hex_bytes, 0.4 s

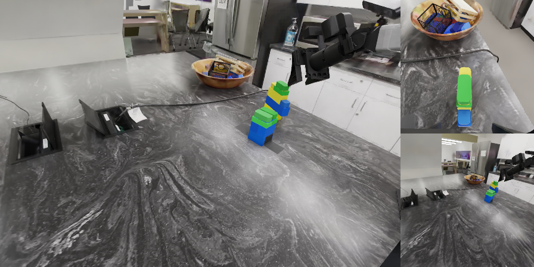R 371 270 723, -21 59 78, 96 0 27, 73. Camera 454, 3 58 82, 100 -5 0

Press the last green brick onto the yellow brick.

8047FC7FD800800800000
